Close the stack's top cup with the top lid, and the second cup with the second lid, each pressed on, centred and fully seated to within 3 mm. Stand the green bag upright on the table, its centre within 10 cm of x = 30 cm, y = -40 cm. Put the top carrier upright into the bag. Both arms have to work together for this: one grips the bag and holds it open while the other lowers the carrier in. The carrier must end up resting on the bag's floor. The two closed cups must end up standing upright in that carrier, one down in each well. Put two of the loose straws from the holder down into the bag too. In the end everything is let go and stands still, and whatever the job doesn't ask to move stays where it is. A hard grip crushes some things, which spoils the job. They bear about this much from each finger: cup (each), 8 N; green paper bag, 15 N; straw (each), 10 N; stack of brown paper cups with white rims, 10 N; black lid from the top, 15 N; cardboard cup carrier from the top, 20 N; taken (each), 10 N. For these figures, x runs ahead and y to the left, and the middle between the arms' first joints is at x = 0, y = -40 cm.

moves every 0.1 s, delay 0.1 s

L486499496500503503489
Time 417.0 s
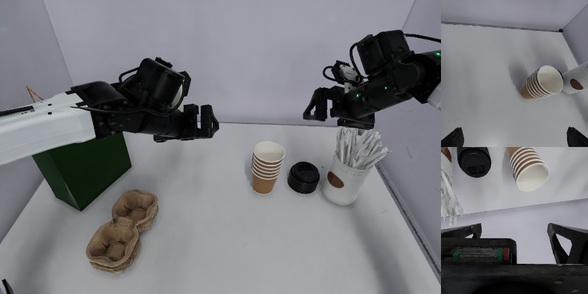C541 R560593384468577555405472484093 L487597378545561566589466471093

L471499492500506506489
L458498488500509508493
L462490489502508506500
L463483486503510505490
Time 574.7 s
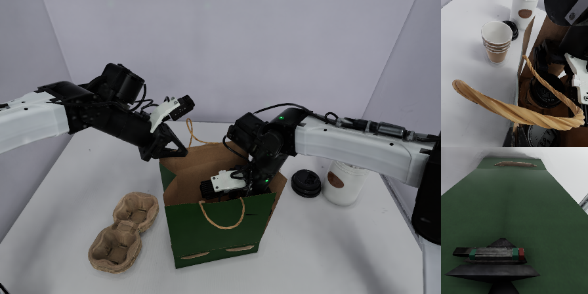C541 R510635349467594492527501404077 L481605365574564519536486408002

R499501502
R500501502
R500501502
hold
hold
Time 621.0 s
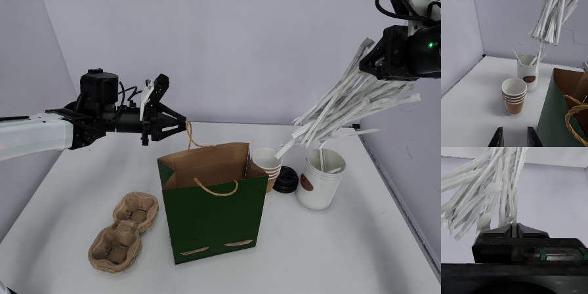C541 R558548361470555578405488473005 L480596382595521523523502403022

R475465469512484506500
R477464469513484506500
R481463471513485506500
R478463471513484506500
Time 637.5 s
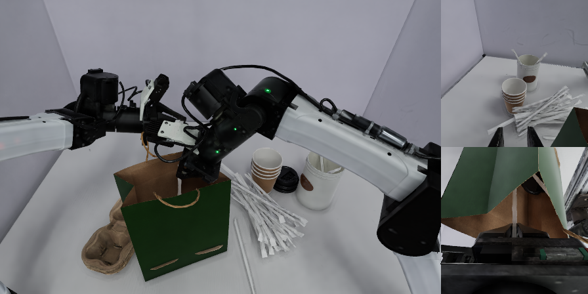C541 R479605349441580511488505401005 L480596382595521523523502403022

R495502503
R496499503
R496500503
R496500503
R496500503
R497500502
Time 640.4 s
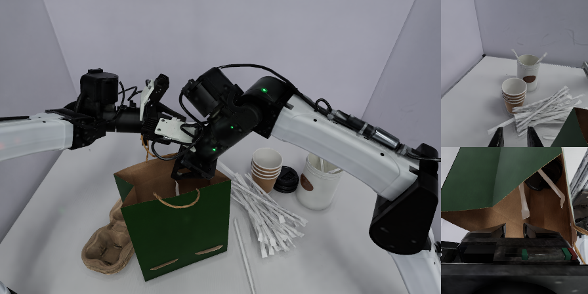C541 R477603350438578511490506401024 L480596382595521523523502403022

R502511499498500497500
R501510499498500497500
R500510499
R500509500
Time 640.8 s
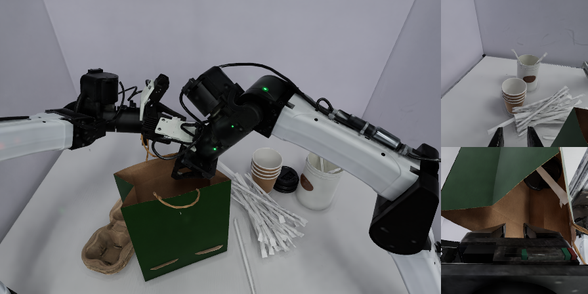C541 R477603350439578511490506401024 L480596382595521523523502403022

R501491501501500502500
R503473502503500505500
R513456505503504511500
R522442508503507516500
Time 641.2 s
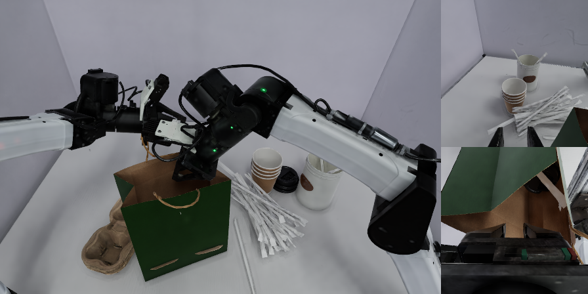C541 R477604350439579510490505401024 L480596382595521523523502403022

R535446510501512519500
R542443511501516522500
R535446508502514523500
R531452509504513522500
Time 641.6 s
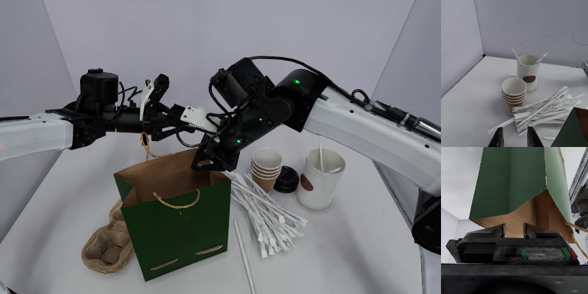C541 R489597352436575516478502402024 L480596382595521523523502403022

R530463509504511519500
R537475510503511516500
R529476508503508514500
R531473508505508514500
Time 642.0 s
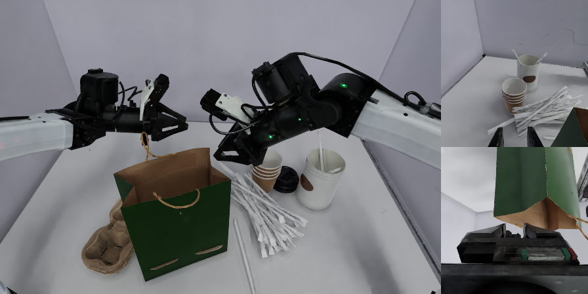C541 R501593355431568525466500406024 L480596382595521523523502403022

R532472506507507514500
R540478505507507512500
R533478505506506511500
R533476506507506511500
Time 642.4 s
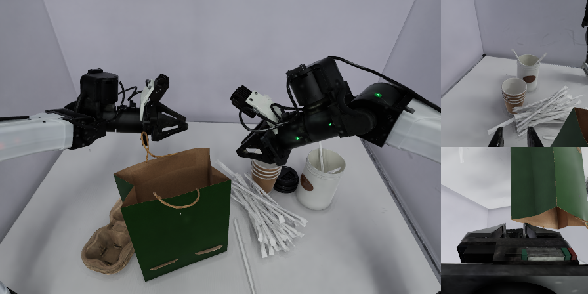C541 R512592357429563532458499409024 L480596382595521523523502403022

R533479505507506511500
R541485505506507510500
R533484504506505509500
R533481504507505510500
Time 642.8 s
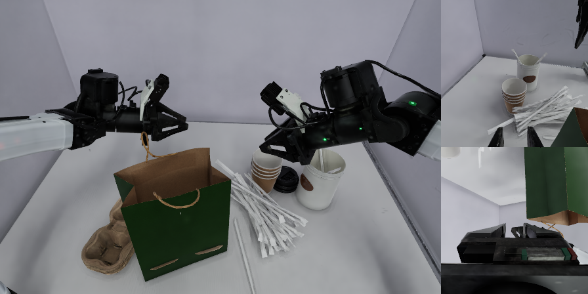C541 R524591359429559539451499413024 L480596382595521523523502403022

R533483503508504510500
R540489504508505509500
R532488503508503508500
R530488503511501508500
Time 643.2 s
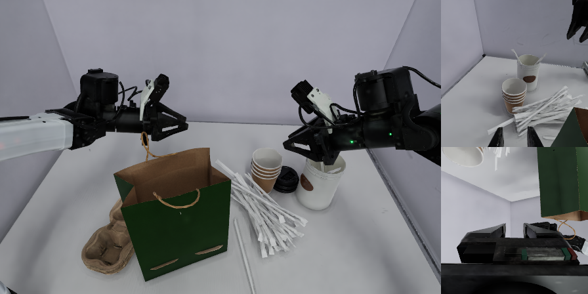C541 R536591361430554546444498417024 L480596382595521523523502403022

R530493503513499508500
R538499504515500507500
R529495502514499506500
R526494502518496506500
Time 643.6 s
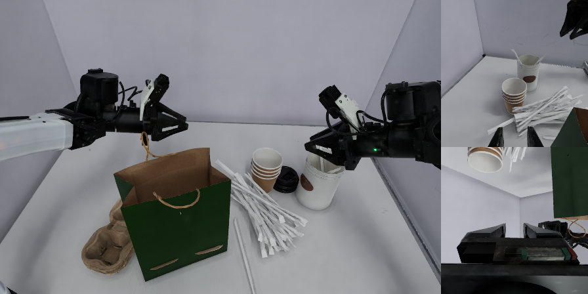C541 R549593363430549553439499421024 L480596382595521523523502403022

R524497502521493505500
R532506503523493505500
R524501502520494504500
R519500501523491503500
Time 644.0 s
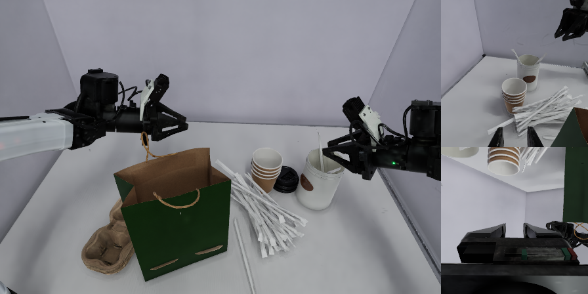C541 R560599365430541558438505422024 L480596382595521523523502403022

R517500501527489503500
R520506500527489502500
R525511501528490502500
R522509500531488501500
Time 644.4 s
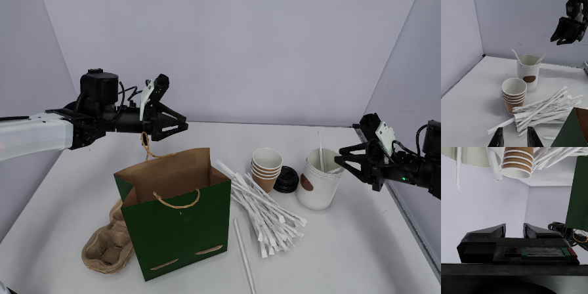C541 R568605367427530561441515421024 L480596382595521523523502403022

R519508500529488500500
R518513500528488499500
R515509498527488499500
R514510497526489499500
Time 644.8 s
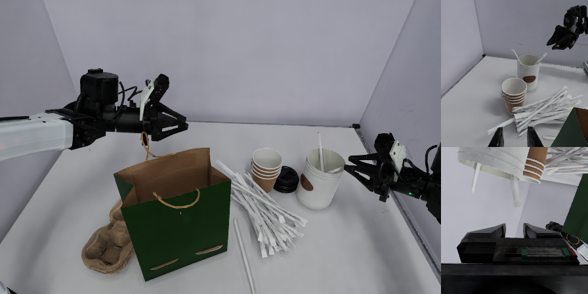C541 R576613369423517561444527422024 L480596382595521523523502403022

R509506495522491498500
R503502494519492498500
R499501493515494498500
R498504493511496498500
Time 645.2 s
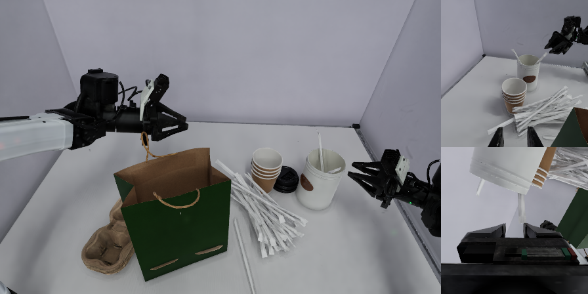C541 R580618370419508558449538423024 L480596382595521523523502403022

R499507494507498499500
R499506494505498499500
R500507495504499499500
R500508495
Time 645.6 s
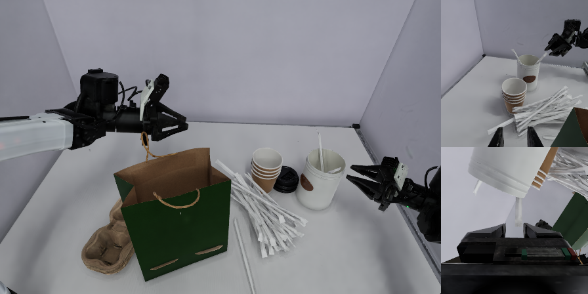C541 R580620369418506557451544425024 L480596382595521523523502403022

R500510495
R500508496
R500505496
R500502496
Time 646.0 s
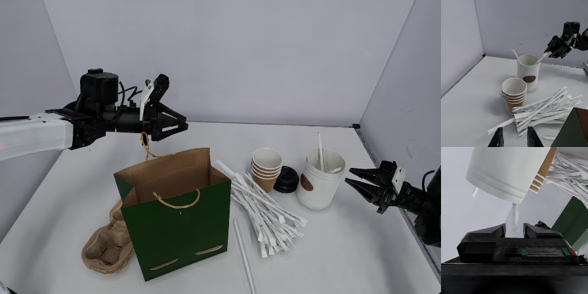C541 R580623369418505557451544425024 L480596382595521523523502403022

R500501495
R500502495
R500502495
R500502496
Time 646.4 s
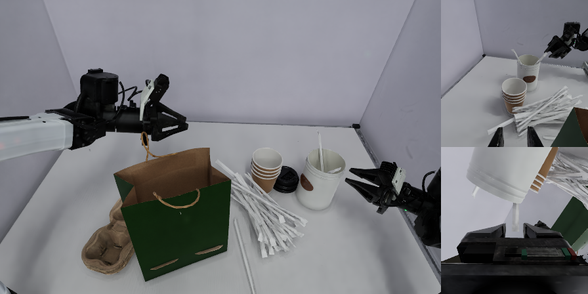C541 R580623369418505557451545425024 L480596382595521523523502403022

R500501498
hold
hold
hold
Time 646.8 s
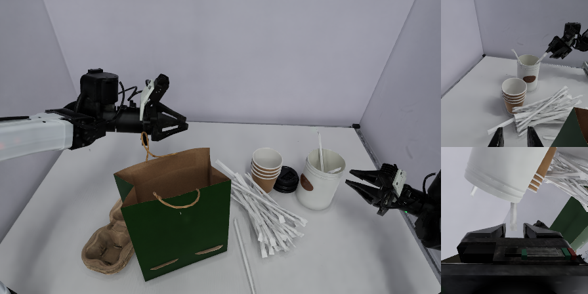C541 R580623368417505556452545425024 L480596382595521523523502403022

hold
R494501505
R488501508
R485500511
R487498511
R490496513
